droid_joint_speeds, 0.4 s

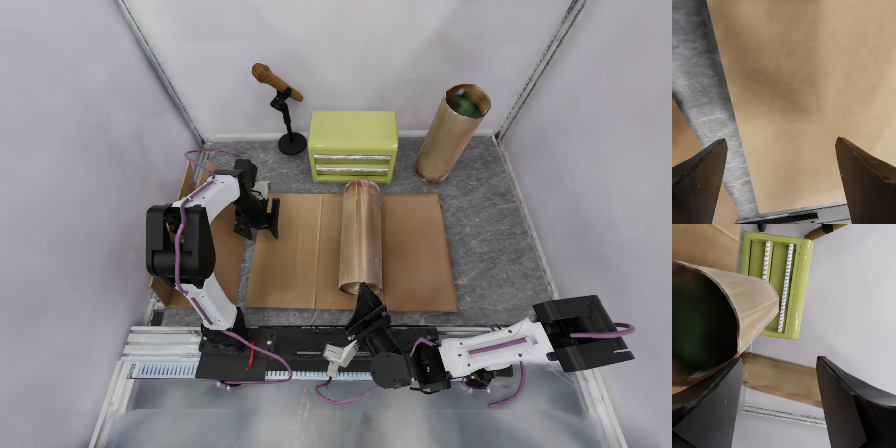R joints 103 74 24 28 65 -73, 104 -19 166, 78 60 -17, 10 14 98, 56. L joints 0 103 70 -52 6 -2, 306 288 43, 8 -11 -99, 4 -99 12, 78. Camera -98 6 853, 49 7 -87, 8 -100 -3

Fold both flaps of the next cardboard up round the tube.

[-0.07, -0.30, 0.37, -1.68, -0.05, 1.53, 0.22, 0.00, 0.00, 0.00, 0.00, 0.00, 0.00, 0.06]
